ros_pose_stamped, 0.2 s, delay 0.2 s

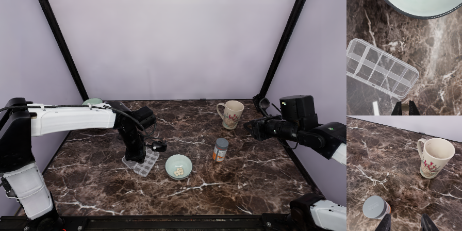R 278 -291 218, 76 31 -57, 37 -93 -1, 37. L 215 132 89, 0 -12 -99, -99 -12 1, 11. Camera -176 -1 655, 76 0 -65, 0 -100 -1
right_pose: {position: {x: 0.2777, y: -0.2913, z: 0.2178}, orientation: {x: -0.871, y: -0.163, z: -0.455, w: 0.090}}
right_gripper: {position: 0.0375}
left_pose: {position: {x: 0.2149, y: 0.1319, z: 0.0891}, orientation: {x: 0.746, y: -0.663, z: 0.041, w: 0.046}}
left_gripper: {position: 0.0105}

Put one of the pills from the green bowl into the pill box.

right_pose: {position: {x: 0.2777, y: -0.2913, z: 0.2177}, orientation: {x: -0.870, y: -0.163, z: -0.456, w: 0.090}}
right_gripper: {position: 0.0362}
left_pose: {position: {x: 0.2181, y: 0.1542, z: 0.0659}, orientation: {x: 0.737, y: -0.674, z: 0.042, w: 0.038}}
left_gripper: {position: 0.0052}
